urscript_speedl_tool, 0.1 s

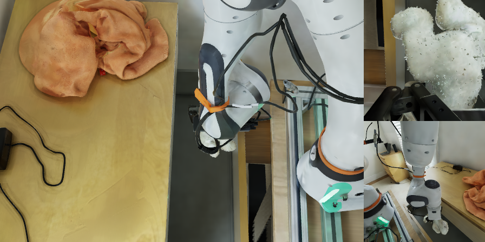R 89 1153 611, 2 100 -1, -100 2 -1, 60. Camera 1033, 0 88 48, 100 0 0

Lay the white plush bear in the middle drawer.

speedl(in_tool([0.001, 0.000, 0.085, 0.00, 0.00, 0.00]), a=5)
rq_move(196)
